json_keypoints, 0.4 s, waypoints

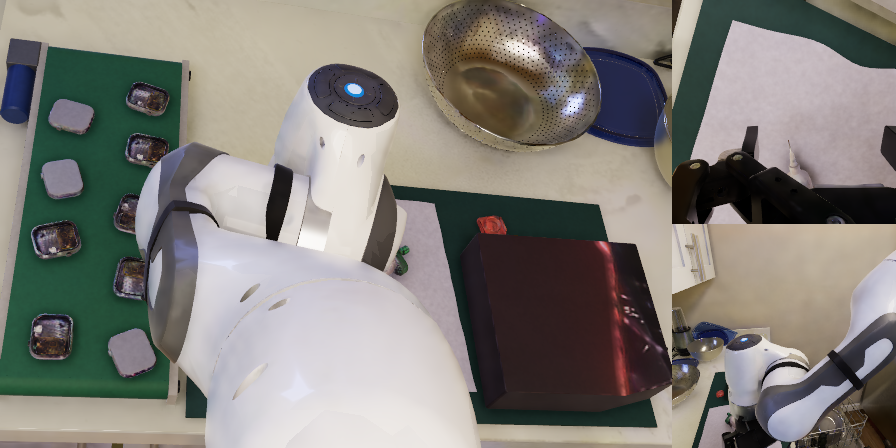R 529 -209 69, 2 -2 -100, 95 30 1, 87. Camera 145 -9 859, 49 -30 -82, -16 -96 25
{"arm": {"points": [526.6, -207.0, 188.8, 477.7, -224.9, 68.1, 579.9, -192.8, 69.5]}}

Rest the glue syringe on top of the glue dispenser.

{"arm": {"points": [557.6, -309.0, 173.7, 511.1, -334.8, 53.5, 605.3, -282.8, 54.0]}}
